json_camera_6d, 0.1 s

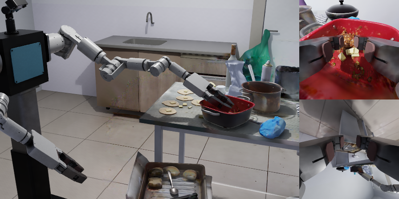R -295 328 1430, 61 59 53, -36 -39 85, 52. L 440 45 1801, 79 59 -20, -46 34 -82, 45. Base. Head 20 57. Camera 734, 0 -94 -34
{"right": {"position": [-0.295, 0.328, 1.430], "rotation": [-0.710, 0.703, 0.028, -0.355, -0.392, 0.848], "gripper": 0.052}, "left": {"position": [0.440, 0.045, 1.801], "rotation": [0.416, -0.737, -0.532, -0.459, 0.335, -0.823], "gripper": 0.045}, "base": [0.000, 0.000, 0.000], "head": [0.351, 0.999]}

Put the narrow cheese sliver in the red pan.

{"right": {"position": [-0.295, 0.328, 1.430], "rotation": [-0.709, 0.704, 0.027, -0.356, -0.392, 0.848], "gripper": 0.058}, "left": {"position": [0.440, 0.045, 1.801], "rotation": [0.414, -0.738, -0.532, -0.459, 0.335, -0.823], "gripper": 0.040}, "base": [0.000, 0.000, 0.000], "head": [0.349, 0.997]}
